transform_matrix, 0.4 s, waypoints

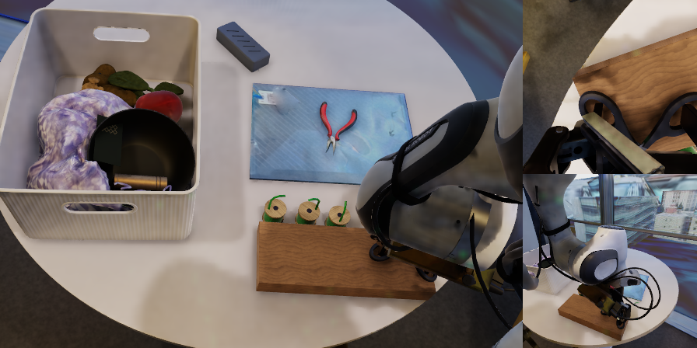R 372 -137 49, 0 0 -100, 32 95 0, 72. Camera -26 190 847, 56 -9 -83, 3 -99 13
matrix: -0.946 0.323 -0.002 0.372 0.323 0.946 0.000 -0.137 0.002 -0.001 -1.000 0.049; gripper: 0.072

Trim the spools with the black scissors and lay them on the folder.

matrix: -0.984 0.179 -0.002 0.355 0.179 0.984 0.003 -0.119 0.002 0.002 -1.000 0.058
